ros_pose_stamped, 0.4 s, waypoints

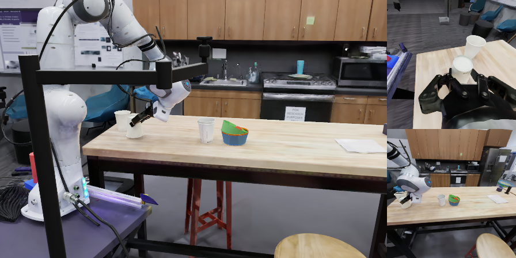R 432 -8 74, 10 80 -59, 99 -10 3, 60. Camera -766 -809 481, 88 38 -29, 40 -92 0
pose: {position: {x: 0.4324, y: -0.0079, z: 0.0738}, orientation: {x: -0.658, y: -0.604, z: -0.344, w: 0.291}}
gripper: {position: 0.0604}

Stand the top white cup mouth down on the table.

pose: {position: {x: 0.4278, y: -0.0078, z: 0.0660}, orientation: {x: -0.660, y: -0.600, z: -0.337, w: 0.303}}
gripper: {position: 0.0609}
